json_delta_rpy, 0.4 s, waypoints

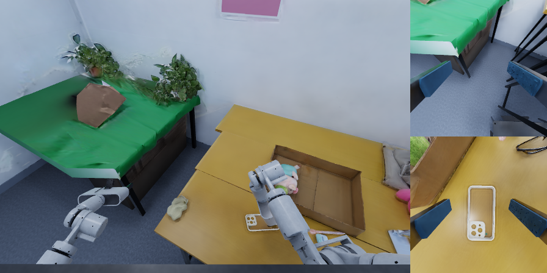R 402 -287 84, 3 -40 -92, -100 -7 0, 94. L 525 420 118, 75 2 -66, 3 -100 0, 94. Base. Camera 60 0 886, 73 0 -69, 0 -100 0

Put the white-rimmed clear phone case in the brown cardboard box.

{"right": {"position": {"x": -4.4, "y": -2.3, "z": -63.8}, "rotation": {"roll": -0.3, "pitch": 0.4, "yaw": -0.6}}, "left": {"position": {"x": 0.0, "y": 0.0, "z": -0.1}}}
